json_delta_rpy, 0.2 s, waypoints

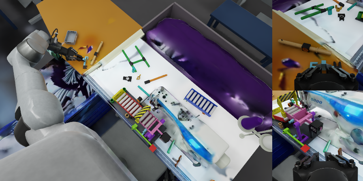R 204 -196 124, 55 51 -66, 68 -74 0, 18. L 299 649 26, 48 -51 -71, -73 -69 0, 12. Camera 137 -34 1086, 24 25 -94, 73 -69 0

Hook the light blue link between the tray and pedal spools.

{"right": {"position": {"x": 0.1, "y": 0.0, "z": 0.0}, "rotation": {"roll": 0.0, "pitch": 0.0, "yaw": 0.1}, "grip": 0.21}, "left": {"position": {"x": -0.6, "y": -3.3, "z": 18.6}, "rotation": {"roll": -0.3, "pitch": -0.2, "yaw": -0.1}, "grip": 0.00}}
